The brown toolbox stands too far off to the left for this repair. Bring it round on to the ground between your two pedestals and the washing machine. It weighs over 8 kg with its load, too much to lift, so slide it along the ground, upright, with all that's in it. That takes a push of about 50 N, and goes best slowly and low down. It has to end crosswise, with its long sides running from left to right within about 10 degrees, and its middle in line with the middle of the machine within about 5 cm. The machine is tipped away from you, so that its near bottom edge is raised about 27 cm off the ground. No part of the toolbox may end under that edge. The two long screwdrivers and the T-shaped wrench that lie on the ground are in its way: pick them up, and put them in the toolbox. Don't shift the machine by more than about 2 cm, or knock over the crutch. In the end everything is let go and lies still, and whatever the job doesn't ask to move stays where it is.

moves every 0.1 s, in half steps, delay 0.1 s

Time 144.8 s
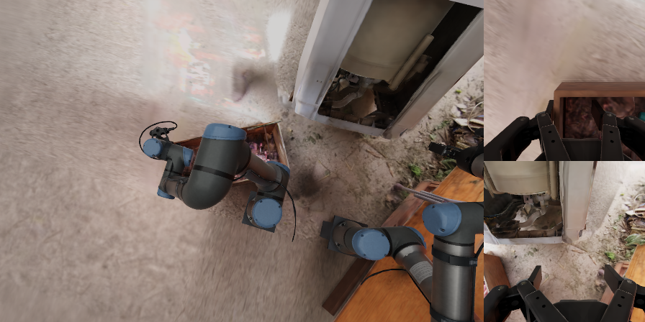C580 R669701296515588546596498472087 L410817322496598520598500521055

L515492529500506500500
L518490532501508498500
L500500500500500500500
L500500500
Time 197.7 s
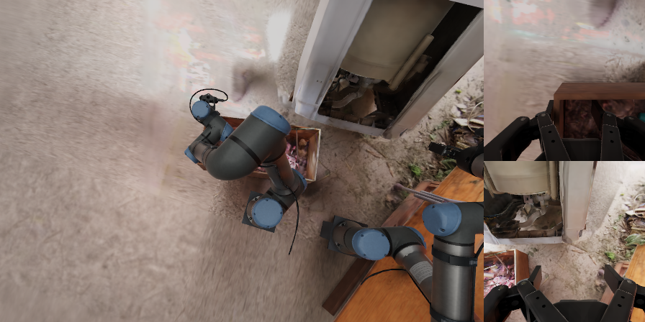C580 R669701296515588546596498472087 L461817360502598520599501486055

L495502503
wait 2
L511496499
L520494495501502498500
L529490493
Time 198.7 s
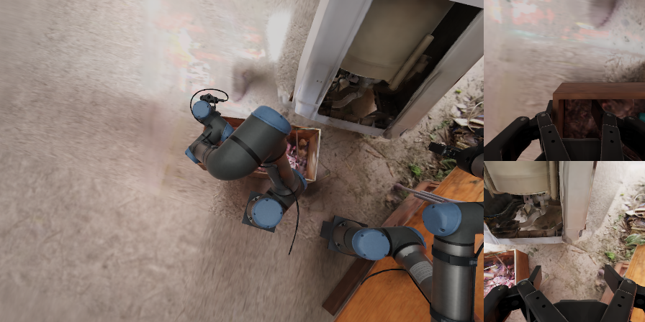C580 R669701296515588546596498472087 L461817361502598520599501486055

hold
L511498497501502498500
L522494494
L531490492501502496500
L500500500500500500500
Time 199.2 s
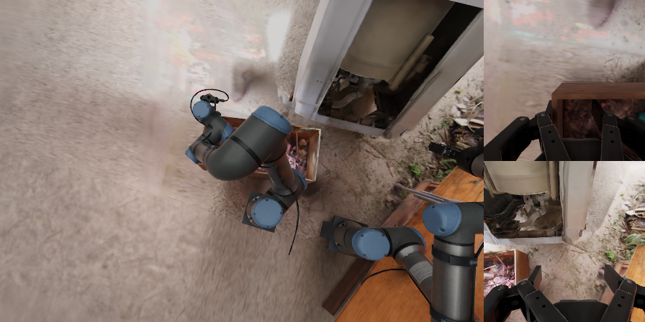C580 R669701296515588546596498472087 L462817361502598520599501486055

L500500500
hold
L493504504
hold
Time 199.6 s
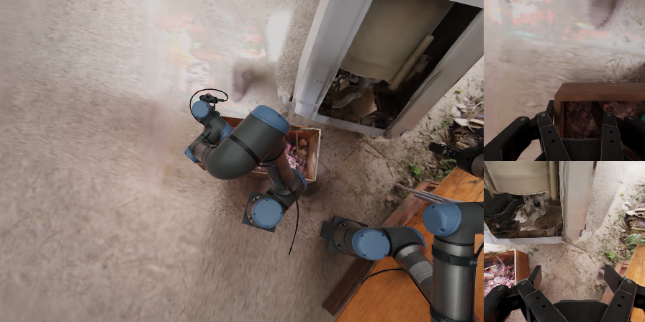C580 R669701296515588546596498472087 L461818361502598520599501486055

L509494496
L519490493501500498500
L527488493
L500500500500500500500
L500500500
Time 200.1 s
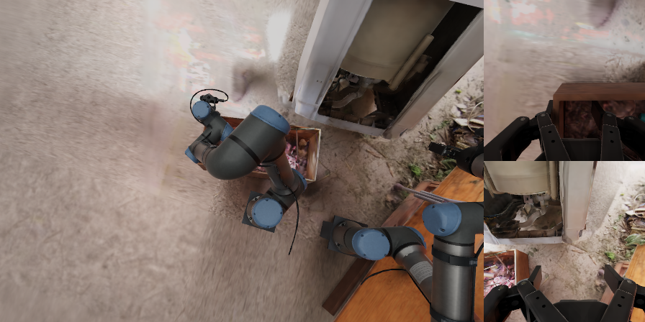C580 R669701296515588546596498472087 L462818361502598520599501486055

hold
L498504501
hold
hold
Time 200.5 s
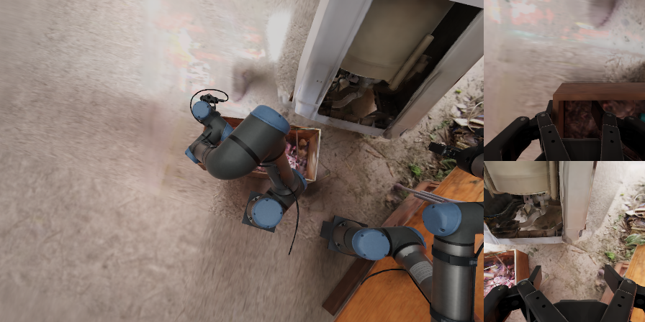C580 R669701296515588546596498472087 L462818361502598520599501486055

L509494498
L518490497499500496500
L526486495
L535488493499502496500
L500500500500500500500
L500500500
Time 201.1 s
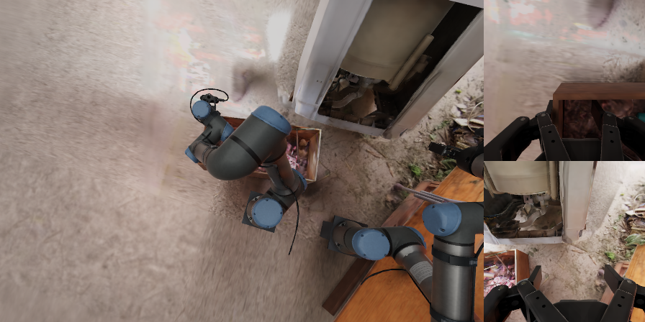C580 R669701296515588546596498472087 L462817361503598520599500486055

L482510505
L489502503
L491502502
L510498494
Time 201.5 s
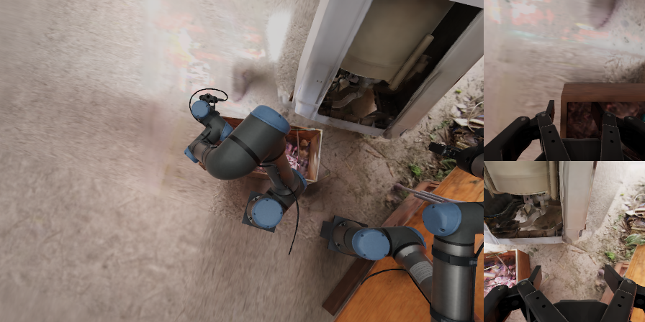C580 R669701296515588546596498472087 L461817361503598520599500486054

L523496492501502498500
L531492492
L531490494
L533490494
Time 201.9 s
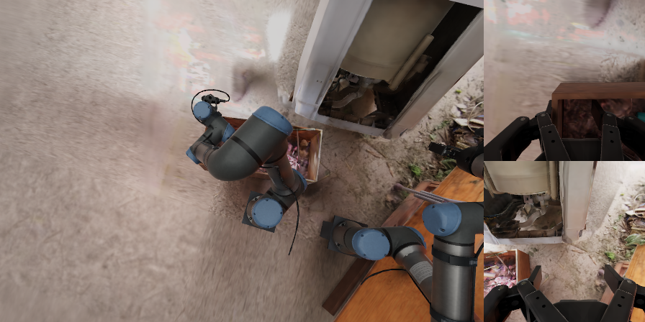C580 R669701296515588546596498472087 L464817360503598520599500485055

L500500500
L500500500
L494504498
L491502504
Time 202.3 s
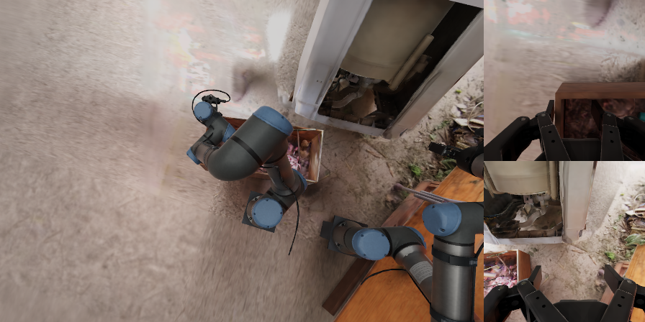C580 R669701296515588546596498472087 L464817360503598520599500485054

L491502502
hold
L511496499
L521494498
L532490496
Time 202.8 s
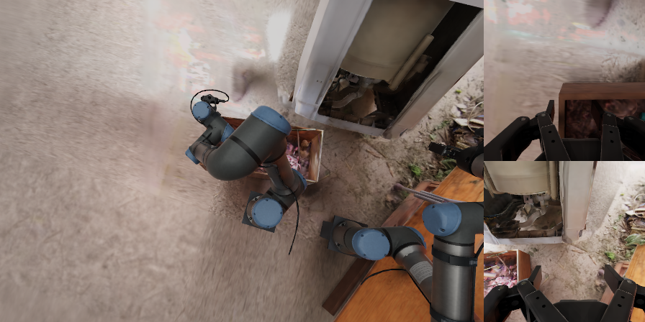C580 R669701296515588546596498472087 L464817360504598520599499485054

L530490496499502502500
L500500500500500500500
L500500500
hold
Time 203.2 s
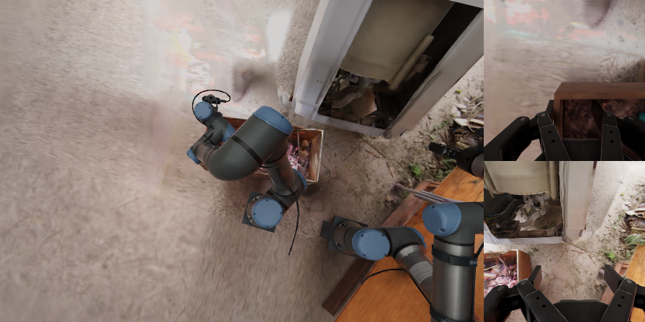C580 R669701296515588546596498472087 L465817360503598520599500486055

L495502503
hold
L509496498
L519492497
L528488495
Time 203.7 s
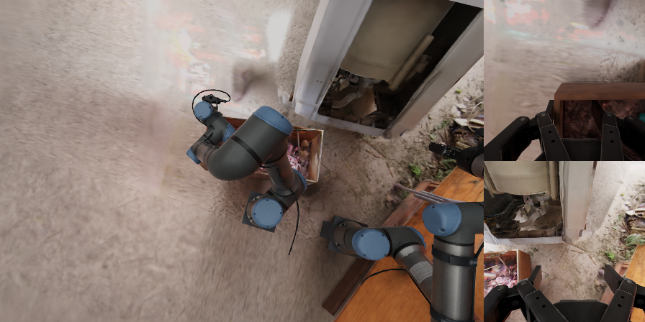C580 R669701296515588546596498472087 L465817360503598520599500485055

L533488494500502500500
L500500500500500500500
L500500500
hold
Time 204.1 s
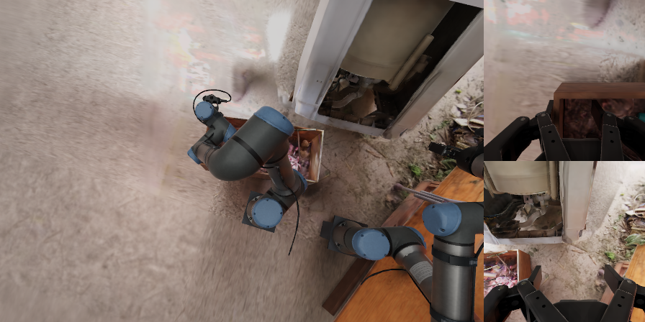C580 R669701296515588546596498472087 L465817360503598520599500486055

L496504501
hold
hold
L511496499
L521494500501502498500
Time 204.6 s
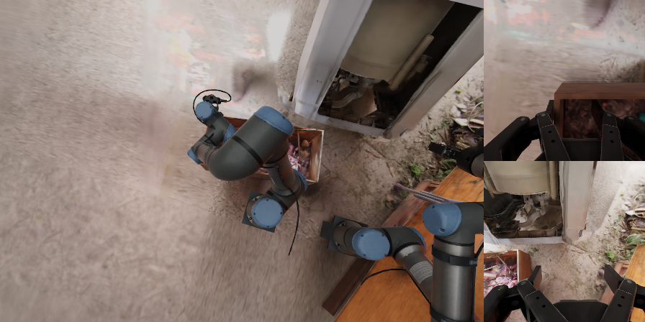C580 R669701296515588546596498472087 L465817360502598521599501486055

L528490497
L500500500500500500500
L500500500
hold
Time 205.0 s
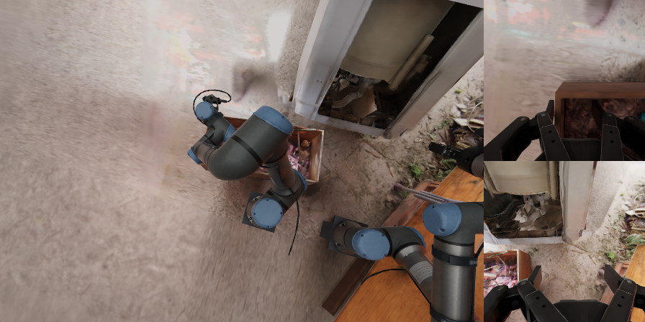C580 R669701296515588546596498472087 L465817360502598520599501486055

L496502501
hold
L508494500
L520490501501502498500
L529488500
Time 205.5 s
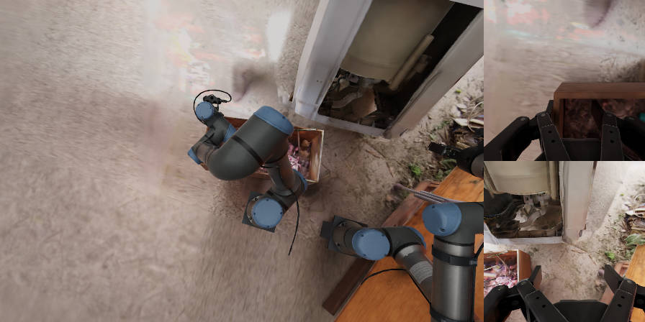C580 R669701296515588546596498472087 L466817360502598520599501486055

L534490497
L500500500500500500500
L500500500
L490506499
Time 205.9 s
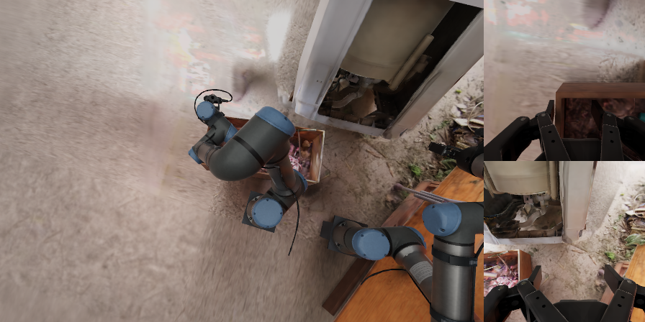C580 R669701296515588546596498472087 L466817360502598520599501486054

L491502502
L493502502
hold
L512498501
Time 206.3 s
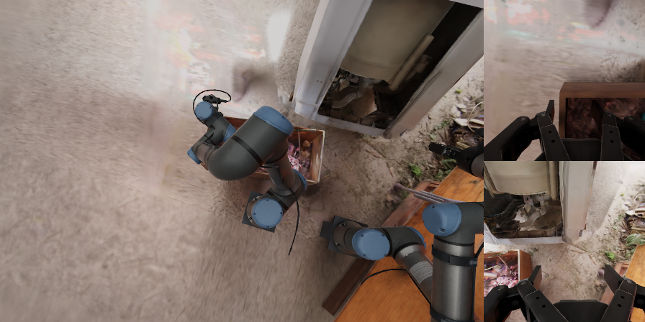C580 R669701296515588546596498472087 L465817360502598520599501486054

L522496502501504498500
L531492500
L530488498
L535488493
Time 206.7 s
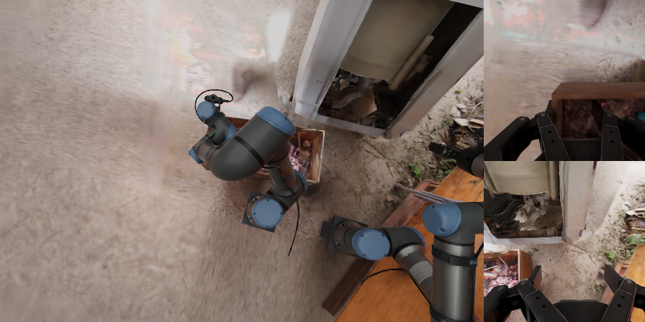C580 R669701296515588546596498472087 L467817360503598521599500484055

L500500500
L500500500
L485510500
L486506505
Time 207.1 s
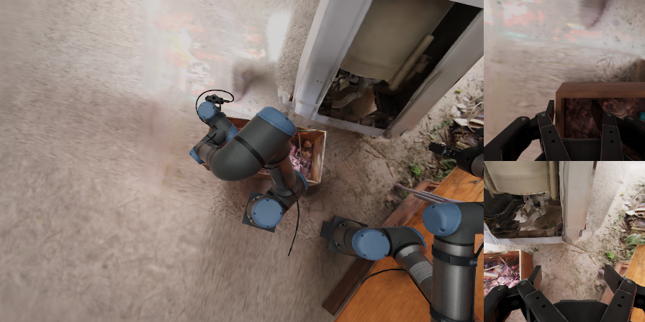C580 R669701296515588546596498472087 L468817360503598521599500484054

L493502502
L512498501
L523496500
L530492496
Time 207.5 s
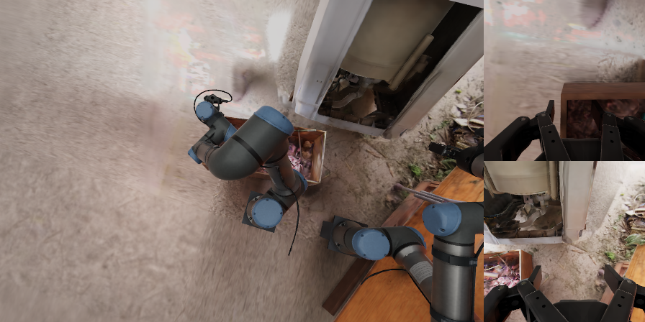C580 R669701296515588546596498472087 L466818360503598521599500484054

L528488495
L531488494
L500500500
L500500500
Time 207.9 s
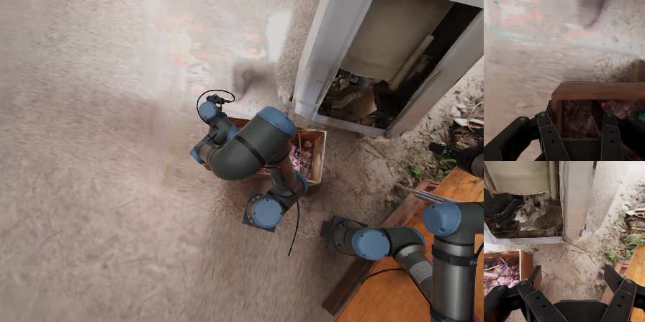C580 R669701296515588546596498472087 L470817360503598520599500484055

L485510502
L486506505
L493502502
L513496499
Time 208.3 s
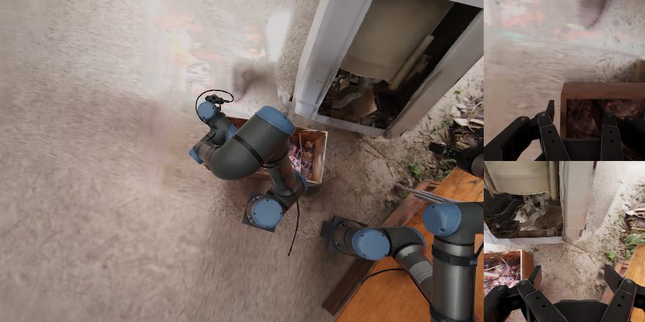C580 R669701296515588546596498472087 L468818360503598521599500484054

L523492500
L532488496
L531488494
L500500500
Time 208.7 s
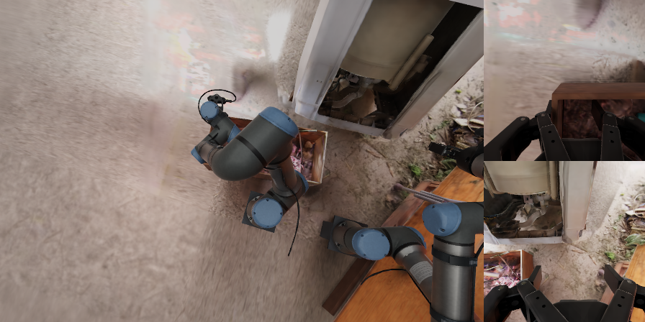C580 R669701296515588546596498472087 L470817360503598520599500484055

L500500500
hold
L495502503
hold
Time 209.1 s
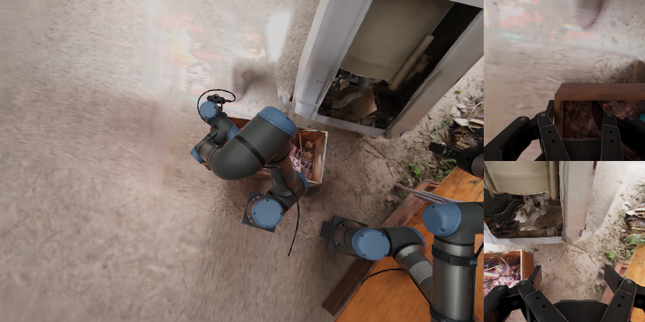C580 R669701296515588546596498472087 L470817360503598521599500484055

L509496498
L520490495
L529488493
L500500500
L500500500
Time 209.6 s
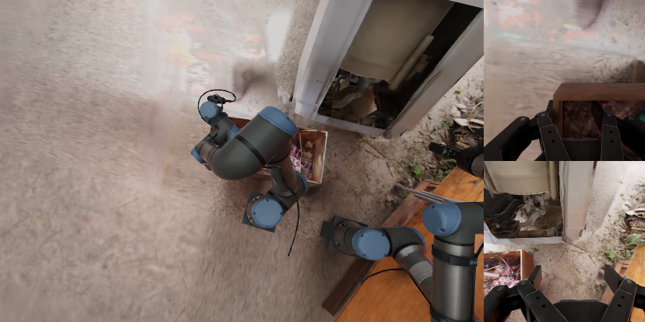C580 R669701296515588546596498472087 L470818360503598520599500484055

L504498501
L498502501
hold
hold
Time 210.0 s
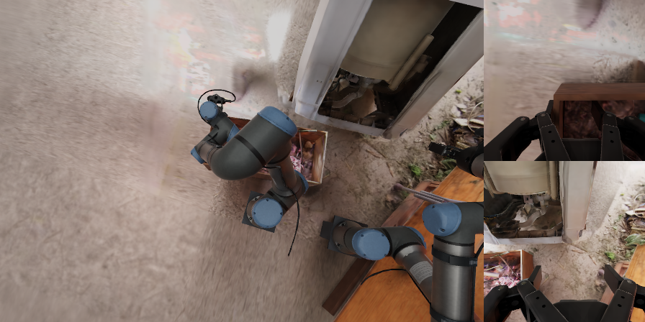C580 R669701296515588546596498472087 L470817360503598520599500484055

L511494497
L522490496
L531486492500502500500
L538490492
L500500500500500500500
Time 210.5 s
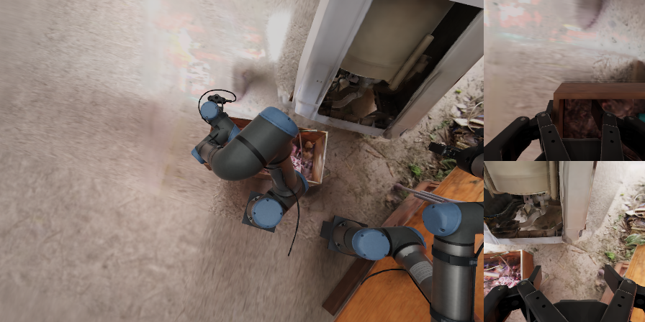C580 R669701296515588546596498472087 L471817360503598521599500484055

L500500500
L483510502
L487506503
L493502502
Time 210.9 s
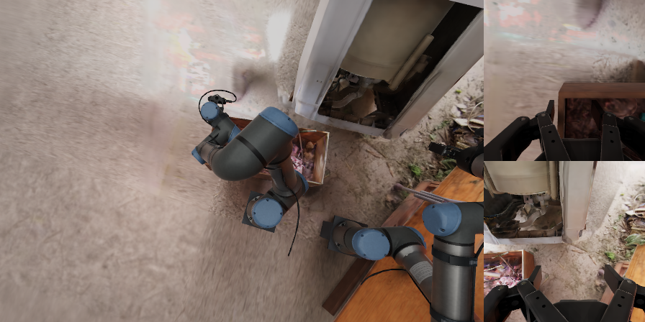C580 R669701296515588546596498472087 L471817360503598521599501484054

L512498501498502499500
L524496502
L532492498499504498500
L531490494
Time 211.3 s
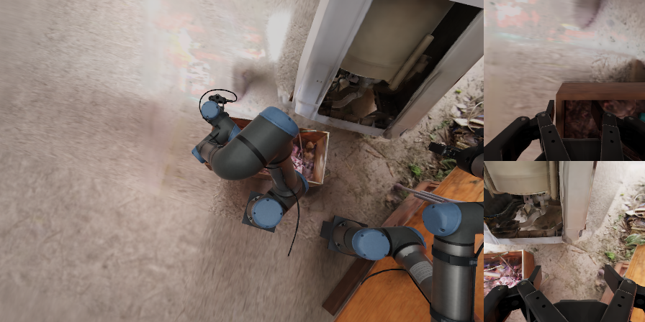C580 R669701296515588546596498472087 L472817360503598520599500483054

L531490492
L500500500500500500500
L500500500
L477512508
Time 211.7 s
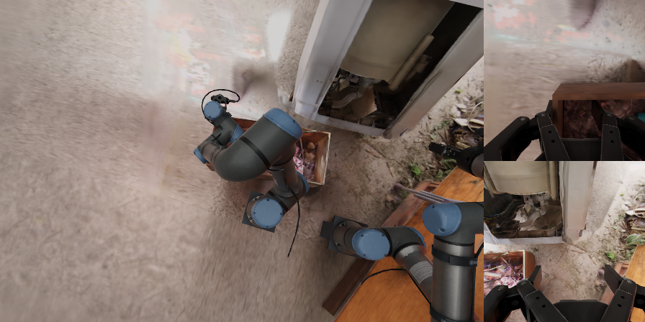C580 R669701296515588546596498472087 L474816360503598520599500483055

L484504506
L493502502
hold
L510498494
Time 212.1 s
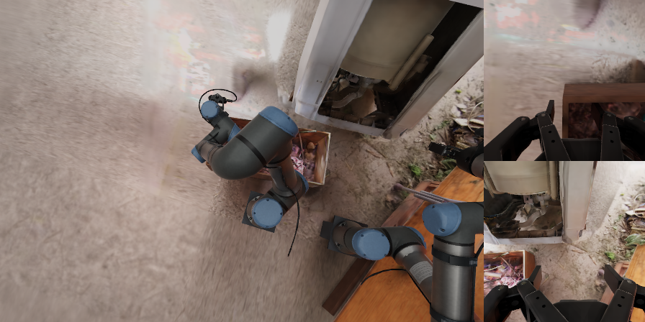C580 R669701296515588546596498472087 L472818361503598520599500483054

L522494489501498498500
L530492488
L531488492
L531490494500502500500
L500500500500500500500
